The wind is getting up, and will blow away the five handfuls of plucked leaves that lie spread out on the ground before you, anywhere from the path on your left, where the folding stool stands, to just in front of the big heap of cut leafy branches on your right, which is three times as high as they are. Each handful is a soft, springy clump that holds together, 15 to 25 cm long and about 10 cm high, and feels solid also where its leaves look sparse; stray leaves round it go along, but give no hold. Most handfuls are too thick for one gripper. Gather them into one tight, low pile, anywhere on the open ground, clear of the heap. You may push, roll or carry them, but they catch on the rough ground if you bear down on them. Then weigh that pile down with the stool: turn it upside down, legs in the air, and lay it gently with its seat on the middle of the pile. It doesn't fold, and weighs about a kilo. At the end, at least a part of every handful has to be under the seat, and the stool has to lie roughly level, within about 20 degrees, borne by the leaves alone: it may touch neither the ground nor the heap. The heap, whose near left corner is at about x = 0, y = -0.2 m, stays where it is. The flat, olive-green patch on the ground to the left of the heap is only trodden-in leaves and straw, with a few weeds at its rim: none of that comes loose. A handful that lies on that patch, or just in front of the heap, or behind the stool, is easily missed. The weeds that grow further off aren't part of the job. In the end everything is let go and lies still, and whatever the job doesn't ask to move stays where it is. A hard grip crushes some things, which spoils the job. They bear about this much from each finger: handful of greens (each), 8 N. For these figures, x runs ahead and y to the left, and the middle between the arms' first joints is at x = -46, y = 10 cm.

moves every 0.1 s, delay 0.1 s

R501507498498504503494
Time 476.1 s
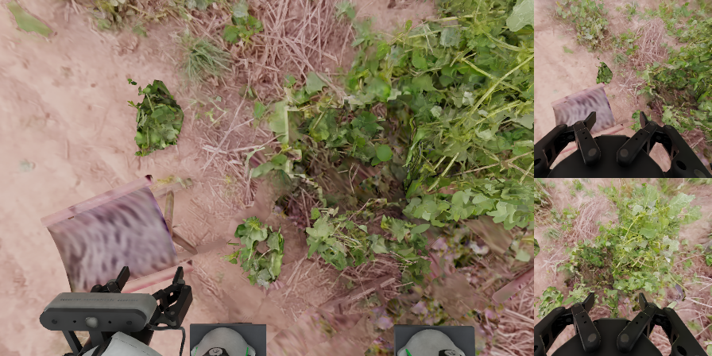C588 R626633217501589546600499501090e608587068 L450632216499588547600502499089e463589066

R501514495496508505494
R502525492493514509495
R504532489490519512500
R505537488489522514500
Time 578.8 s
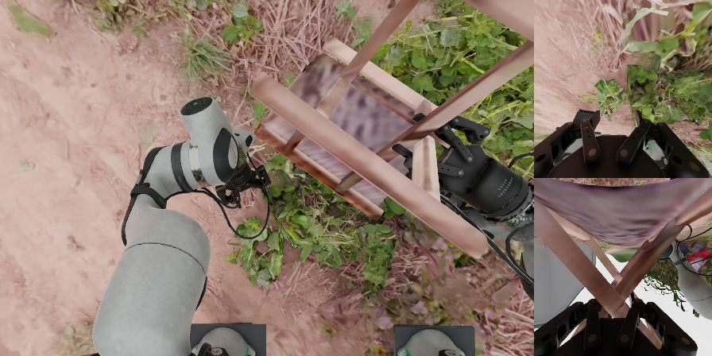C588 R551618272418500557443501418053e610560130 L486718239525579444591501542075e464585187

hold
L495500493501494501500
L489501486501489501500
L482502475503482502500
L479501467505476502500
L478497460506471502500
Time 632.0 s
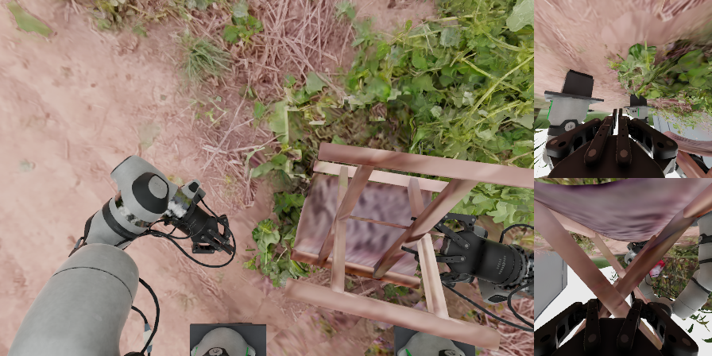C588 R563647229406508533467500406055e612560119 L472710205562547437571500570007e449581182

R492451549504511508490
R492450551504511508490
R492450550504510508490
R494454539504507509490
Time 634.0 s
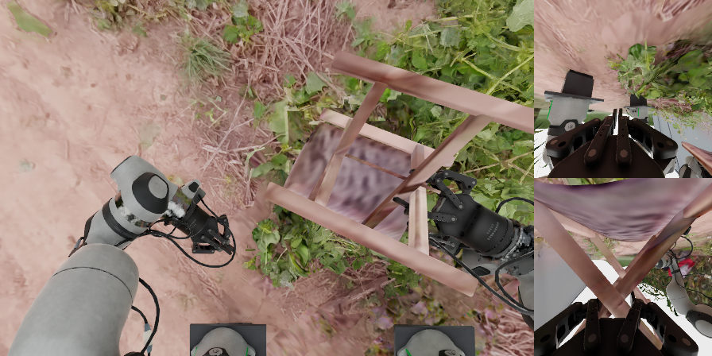C588 R559639252415507552448500415055e611560123 L472710205562547437571500570007e449581182

R498476511504500505490
R499488505502500504490
R501498500
R501503498
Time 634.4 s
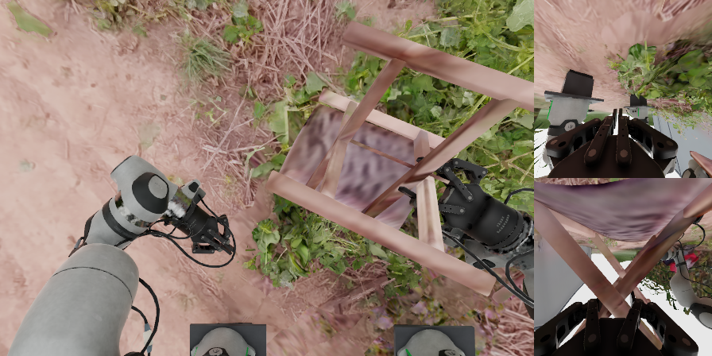C588 R558630256415500553447501415055e611560124 L472710205562547437571500570007e449581182

R502504498
R502502498
R502500498
R502498497
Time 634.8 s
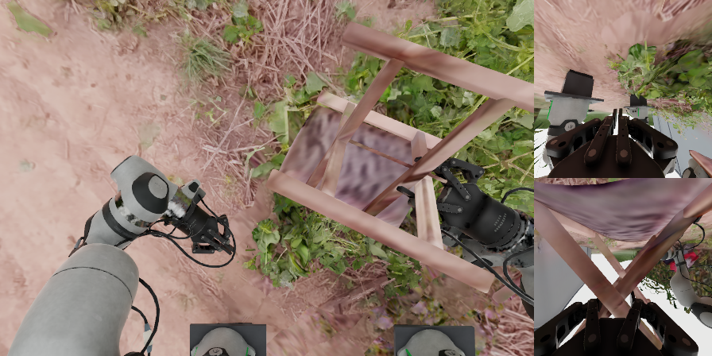C588 R558632256415500553447500415055e611560125 L472710205562547437571500570007e449581182

R502498497
R502498497
R502499497
R501498498
R501498498
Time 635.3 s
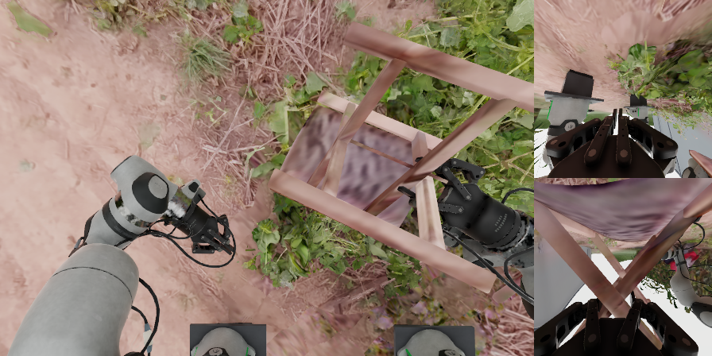C588 R558632256415499553447499415055e611560125 L472710205562547437571500570007e449581181

R500498498
R500498498
R502489507 L507499498505501500540
R504481517 L513499496509503500540
R506474526 L523497493516506500540
R507470534 L531494490522509500540
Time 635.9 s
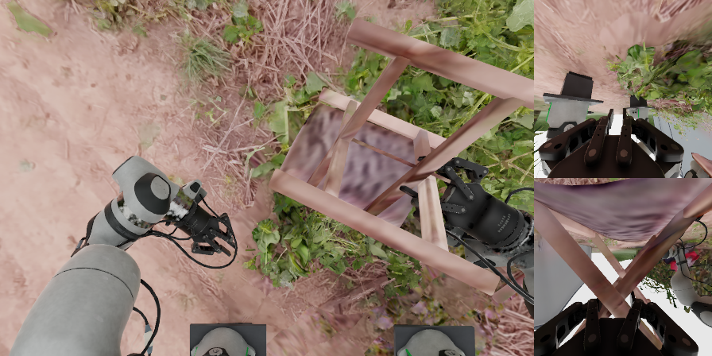C588 R558629257415498553447501415055e611560124 L473711205561549438572498569029e450580180

R508470538 L535490487526511501540
R507474541497499497490 L536488485528511501526
R507479542496499496490 L535487484528511501513
R507483543496499496490 L534487483528511501500
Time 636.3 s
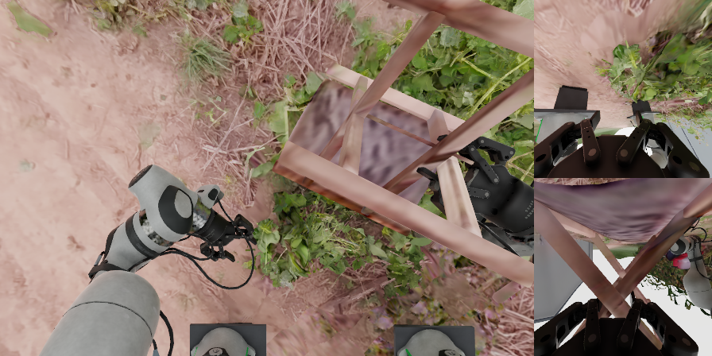C588 R561616264416495554446502416055e611560124 L483711203555562444578483560076e456572171

R505494536496499496490 L533489483528511501500
R503504528496499497490 L532490484528511501500
R501512521495499497490 L533491485528512501500
R501516516495499497490 L533491485528512501500
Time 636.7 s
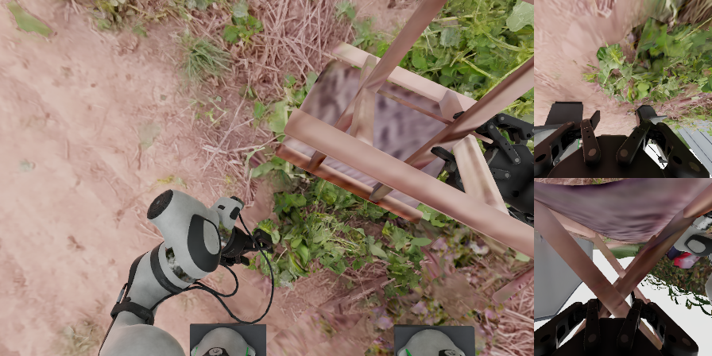C588 R562610270416495554446502416055e612560127 L493709200550575457584470545076e462565156

R500515514495499496490 L534492486528512501500
R500513513496499496490 L534492487528512501500
R500510513497499497490 L535493488528512501500
R500506510 L536494488528512501500
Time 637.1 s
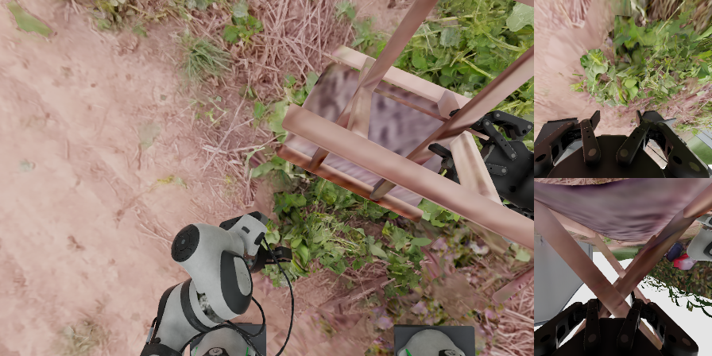C588 R562613272416498554446501416055e612560129 L505709197546585472588461528076e467561141

R500504506 L537495489527514502500
R500502502 L538495489525516502500
L540496489519520504500
R500498497 L542497491515523505500
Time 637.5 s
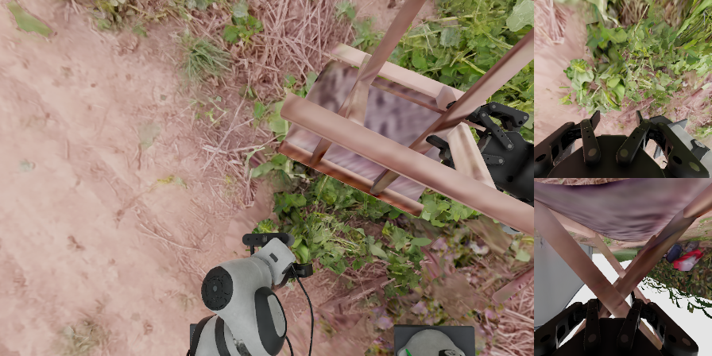C588 R562614275415500553447500415055e612560133 L516710194541590488591459506076e470560130

R500498496 L545499493511525506500
R500498496 L548500495510526507500
R500498496 L551504496508527508500
R500498496 L554508497507526508500
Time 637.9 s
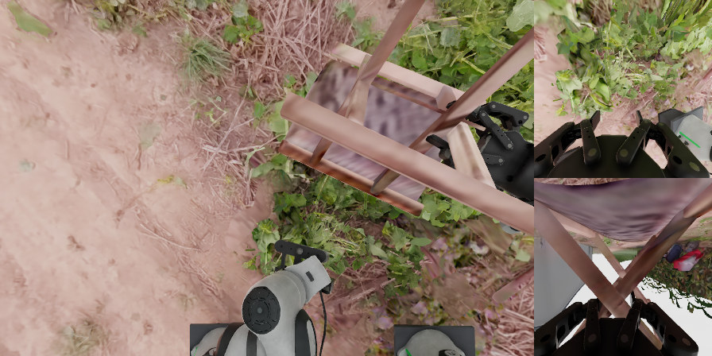C588 R562614275415500553447500415055e612560133 L527709190533594491592466480076e472560127

R500498496 L543509499504519505500
R500498496 L544511499504519505500
R500499496 L545512499504520506500
R500500496 L539510499503516505500
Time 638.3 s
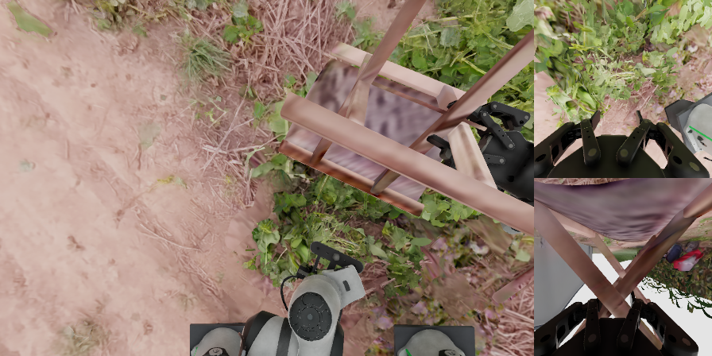C588 R562614275415500553447500415055e612560133 L539710189524597491588475459076e476561133

R499501497 L546510498503517504500
R499502498 L549511497504520505500
L541509498504516504500
L547510498504517504500
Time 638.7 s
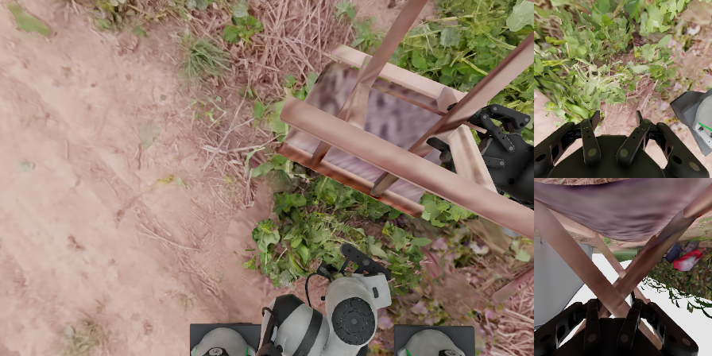C588 R562614274415500553447500415055e612560132 L548712188515599492581483443076e479562141

L549512497504520505500
L540510499503516504500
L544511499503517505500
L544513500503520507500
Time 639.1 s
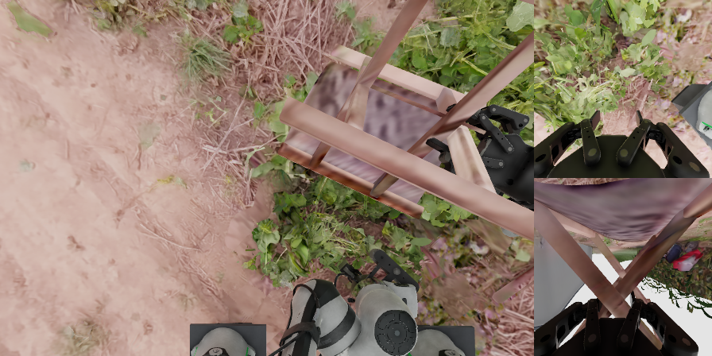C588 R562614274415500553447500415055e612560132 L560714186510599495570490430076e484565148

L534510502503516506500
L539511501503517506500
L541512502504518507500
L534511503503515507500
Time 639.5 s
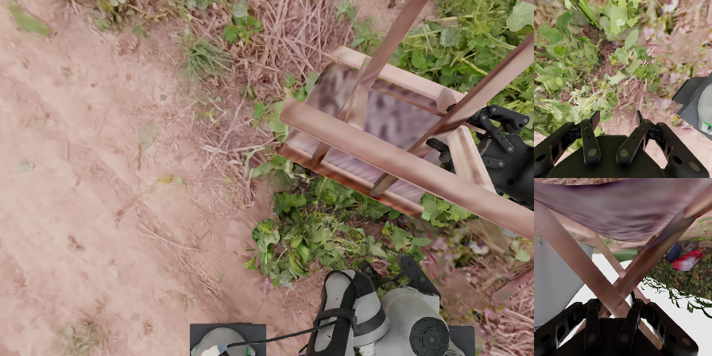C588 R562614274415500553447500415055e612560132 L570717185505600498557495418076e490569155

L540512503502514506500
L543514504502514505500
L548516506502516505500
L539514506502512505500
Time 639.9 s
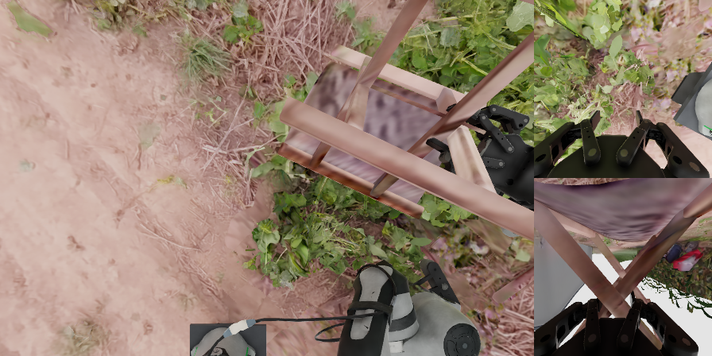C588 R562614274415500553447500415055e612560132 L580719184501600499546499411076e496573159

L541516506502513505500
L543517508502515505500
L548517509503517505500
L540514509502514504500
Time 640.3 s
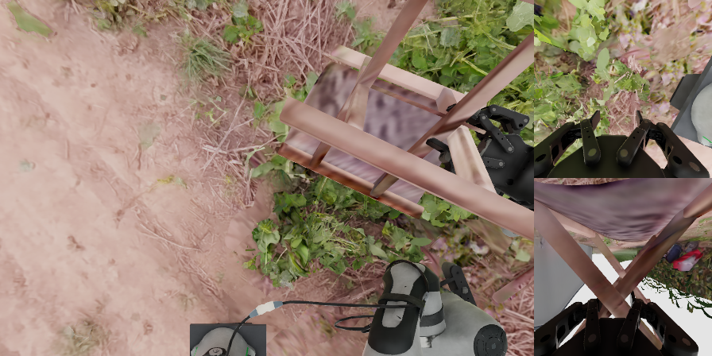C588 R562614274415500553447500415055e612560132 L591722183498600500535501406076e504580163

L542516509502515505500
L543517509503517505500
L548518511503519505500
L540516510503515504500
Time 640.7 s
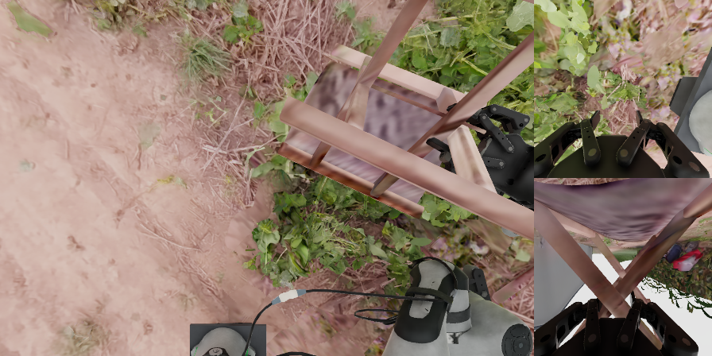C588 R562614274415500553447500415055e612560132 L602725183496600501522502403076e511587165

L542518510503515505500
L543519511503517505500
L548520511504519505500
L538516511504515504500
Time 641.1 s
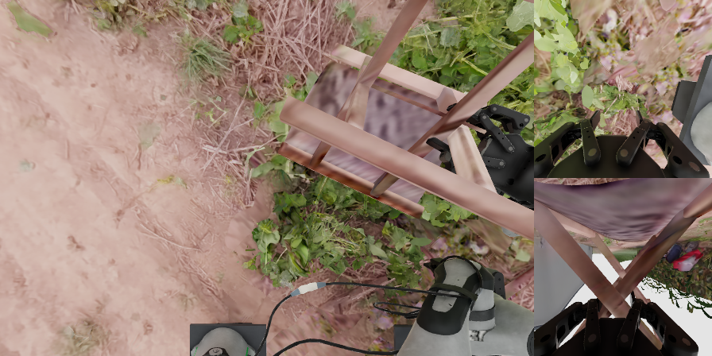C588 R562614274415500553447500415055e612560132 L613728183493600503508503400076e519596166

L534522510504511505500
L528525511503509505500
L526525512503508505500
L521521512503507504500
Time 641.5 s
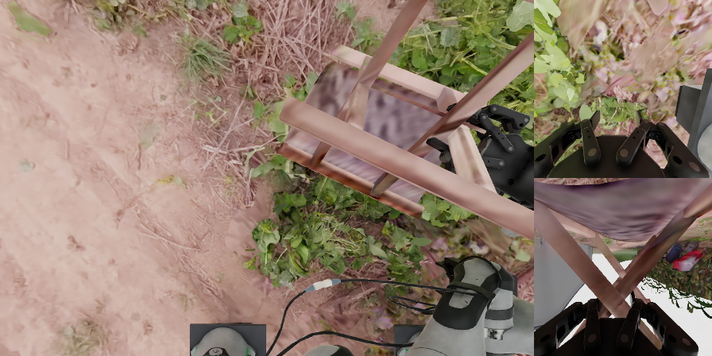C588 R562614274415500553447500415055e612560132 L622733183491600504498504400076e526606166

L517521511503505504500
L512519511503504504500
L509517511504503504500
L508515510504503504500
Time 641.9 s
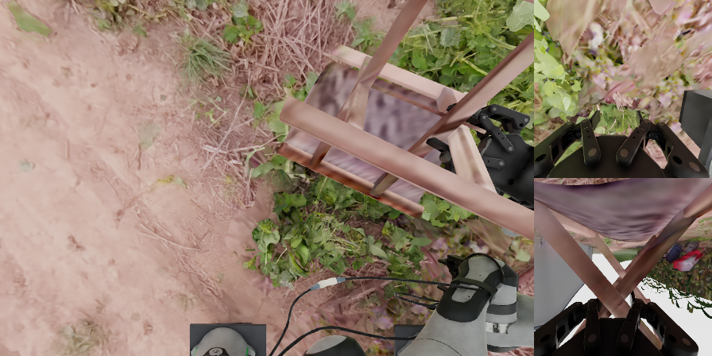C588 R562614274415500553447500415055e612560132 L626739183489599504496504400076e530613165

L507514510504503504500
L506512509504504504500
L506512510503504503500
L506512510503503503500
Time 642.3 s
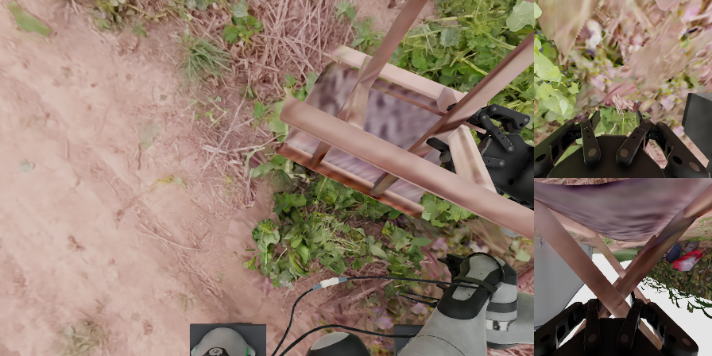C588 R562614274415500553447500415055e612560132 L627742183487599504496504400076e532618165

L505510510503503503500
L503507510503503503500
L503505509503503503500
L502503508504503502500
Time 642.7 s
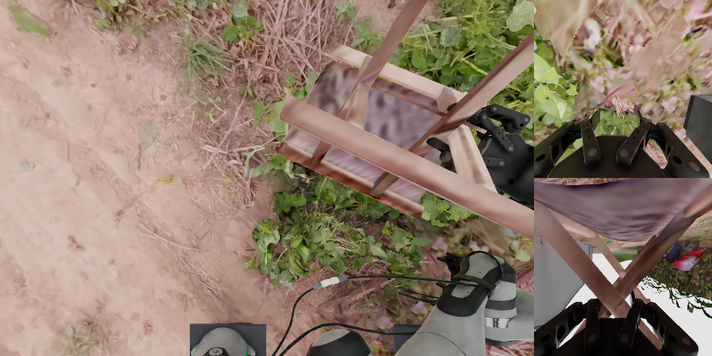C588 R562614274415500553447500415055e612560132 L628744183487599504496504400076e533620164

L502502508504503502500
L501502508504503502500
L501502507503503502500
L502502505502502501500
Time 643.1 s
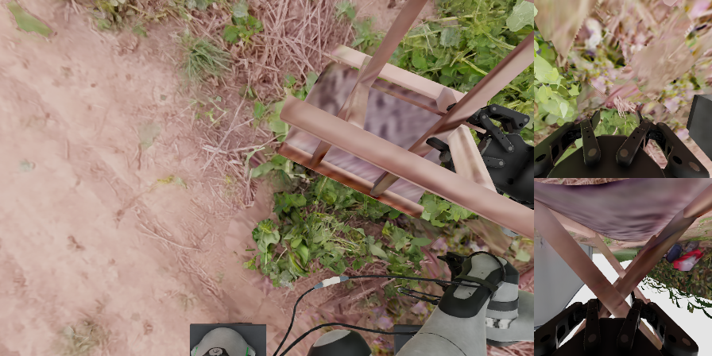C588 R562614274415500553447500415055e612560132 L628744185486599506495506400076e533621164

L502502503
L501502501
hold
hold
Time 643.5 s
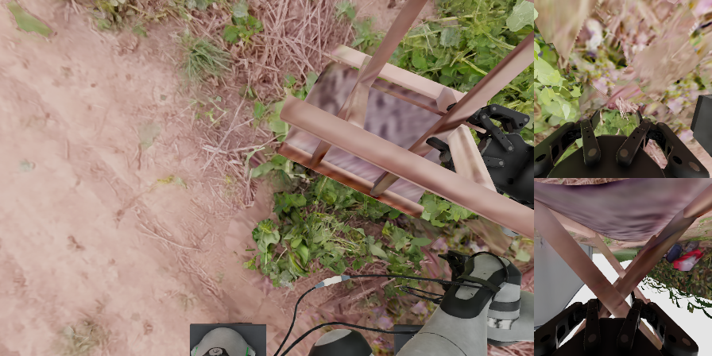C588 R562614274415500553447500415055e612560132 L629745186485599508493507400076e534623163

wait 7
L499509499499500501500
L499520499498499501500
L498530498497499502500
L500539498496498502500
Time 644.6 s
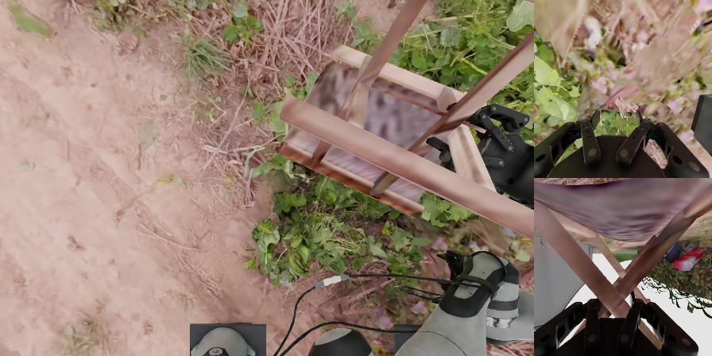C588 R562614274415500553447500415055e612560132 L628747185484598508493507400076e534624163

L500538499497498502500
L500534498497498502500
L496524498497499503500
L493515498498499503500
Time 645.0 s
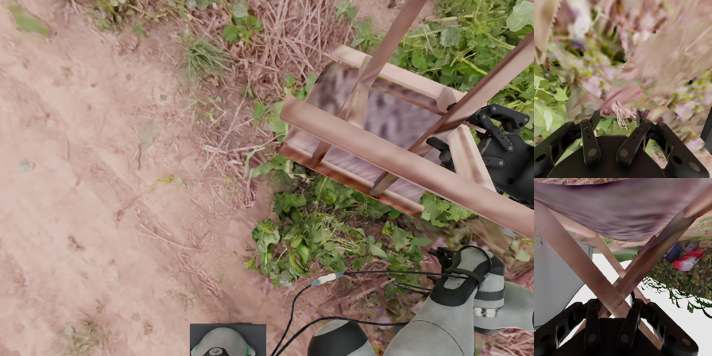C588 R562614274415500553447500415055e612560132 L626757185482598506494505400076e536631164

L488507499498500504500
L484502499498500505500
L479501499497502506500
L476500499497504507500
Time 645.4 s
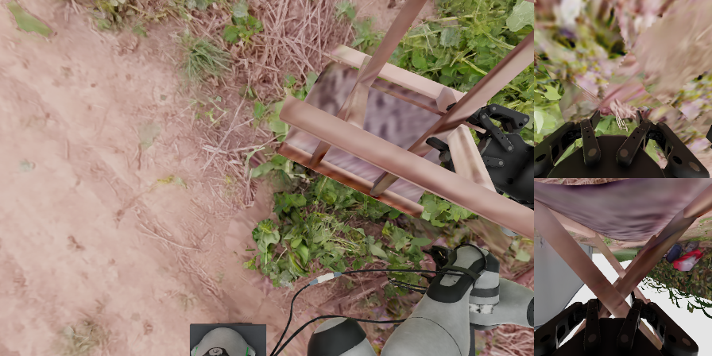C588 R562614274415500553447500415055e612560132 L623760186478597505493504400076e536634164

L473500499497505507500
L470499499497506507500
L468498500497506506500
L466496501498506506500
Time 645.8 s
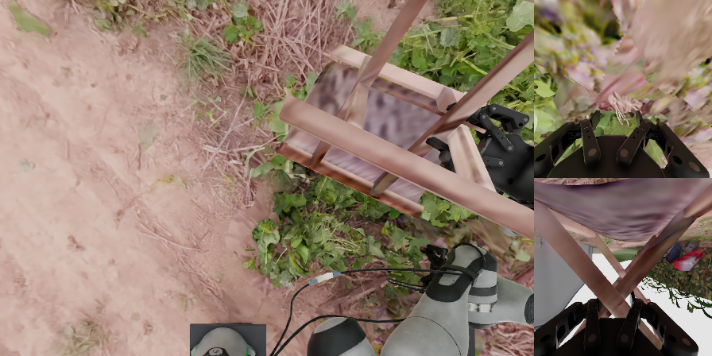C588 R562614274415500553447500415055e612560132 L618761186472596505487502401076e536633164

L471495501499504505500
L473494501499504504500
L476493501500505504500
L477493502500505503500
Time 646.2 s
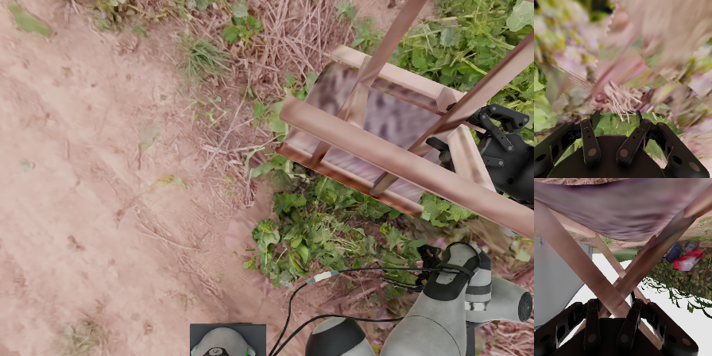C588 R562614274415500553447500415055e612560132 L612761187468595505483500402076e535631165

L481494501500503502500
L482494501500503502500
L483495502500503502500
L482496502500503502500
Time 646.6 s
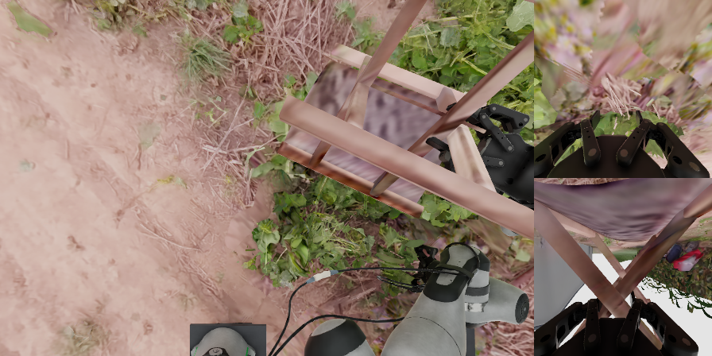C588 R562614274415500553447500415055e612560132 L609760187466594507479500402076e534628165

L481496502500503502500
L481497501500503502500
L483498500
L484499500
